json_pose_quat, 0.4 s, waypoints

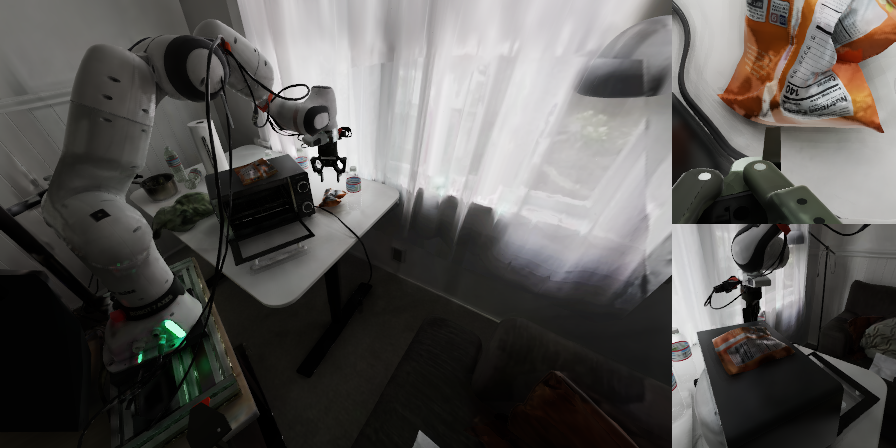R 657 218 139, 1 2 -100, 70 -71 -1, 62. Camera 154 -578 657, 42 66 -62, 81 -58 -7
{"arm": {"position": [0.657, 0.218, 0.139], "rotation": [0.009, -0.925, -0.379, -0.008], "gripper": 0.062}}

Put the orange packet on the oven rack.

{"arm": {"position": [0.660, 0.229, 0.139], "rotation": [0.023, -0.921, -0.389, -0.013]}}
